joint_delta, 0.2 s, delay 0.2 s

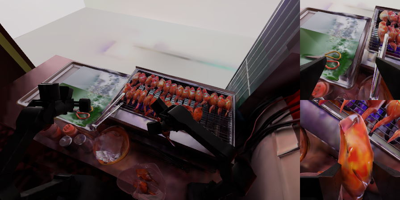R joints 43 95 88 -67 9 27, 281 -112 278, 30 6 -95, 26 -97 2, 37. L joints -1 70 73 -44 0 1, 351 333 384, 77 -1 -64, -2 -100 -1, 86. Camera -46 -51 914, 63 3 -78, 6 -100 0

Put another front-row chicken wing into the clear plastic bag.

R725477459513508534493 L500500500500500500501
